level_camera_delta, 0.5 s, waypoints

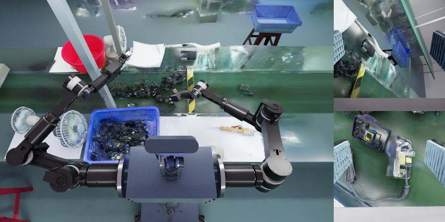R 15 1152 760, -38 79 48, 84 8 54, 72. L -227 770 763, 35 30 88, 47 -87 11, 82. Camera 1266, -1 87 49, 100 1 0

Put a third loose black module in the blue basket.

R520530510500501500499 L499500500500500500502
